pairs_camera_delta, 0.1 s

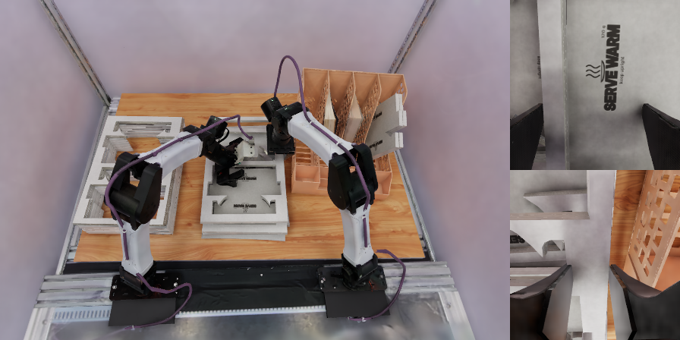R 81 -51 1003, -2 21 98, 100 0 2, 34. L -67 7 996, 61 38 69, 3 86 -50, 84. Camera 936, 2 -49 -87

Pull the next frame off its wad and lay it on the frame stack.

R: position x=+2 y=+3 z=+3 rotation rx=-0.7 ry=-0.5 rz=-0.3 grip=-34 | L: position x=+2 y=-16 z=-15 rotation rx=-0.2 ry=+0.9 rz=-0.3 grip=-1
